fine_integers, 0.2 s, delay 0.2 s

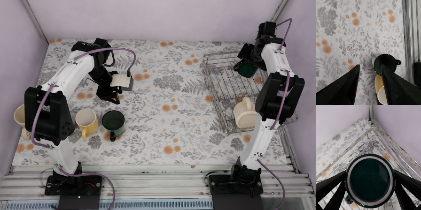R 517 -436 149, 46 -21 -86, -53 -85 -7, 85. L 303 149 167, -9 -40 -91, -99 10 6, 49. Camera -187 37 939, 51 -5 -86, -1 -100 4
51708,-43558,14888,28368,-8374,8017,8528,30335,14852,16747,18737,-20372,3400,4901

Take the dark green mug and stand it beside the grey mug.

49988,-39777,21856,29734,-9094,9201,4444,31027,14273,18600,19073,-18087,4096,4984
